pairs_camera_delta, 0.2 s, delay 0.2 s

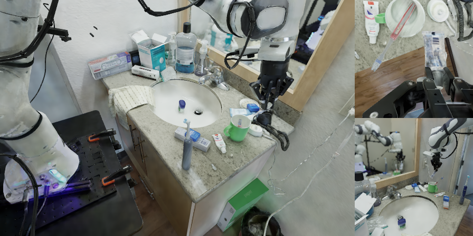R 293 -43 632, 11 83 55, 97 -20 11, 20. Camera 606, 2 -72 -70

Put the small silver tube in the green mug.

position x=-31 y=-5 z=+10 rotation rx=-9.9 ry=-0.9 rz=-0.2 grip=-20
